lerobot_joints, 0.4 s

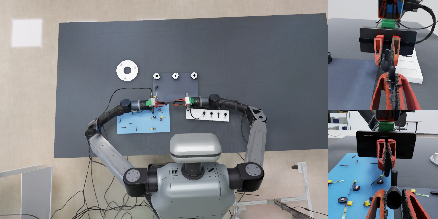R joints 2 151 -92 90 -29 -131, 392 37 94, 0 100 -2, 100 0 3, 13. L joints -3 136 -90 -88 42 127, 387 99 103, 0 -100 -3, -100 0 3, 5. Camera 170 116 1482, 13 -1 -99, -4 -100 0
{"right_j1.pos": 2.2, "right_j2.pos": 151.1, "right_j3.pos": -92.2, "right_j4.pos": 89.7, "right_j5.pos": -29.2, "right_j6.pos": -131.3, "right_grip.pos": 16, "left_j1.pos": -3.0, "left_j2.pos": 136.2, "left_j3.pos": -89.8, "left_j4.pos": -87.7, "left_j5.pos": 42.4, "left_j6.pos": 126.8, "left_grip.pos": 6}

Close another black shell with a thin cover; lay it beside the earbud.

{"right_j1.pos": 1.9, "right_j2.pos": 152.1, "right_j3.pos": -93.1, "right_j4.pos": 91.6, "right_j5.pos": -30.0, "right_j6.pos": -132.4, "right_grip.pos": 0, "left_j1.pos": -3.1, "left_j2.pos": 137.1, "left_j3.pos": -90.3, "left_j4.pos": -88.9, "left_j5.pos": 42.6, "left_j6.pos": 128.8, "left_grip.pos": 0}
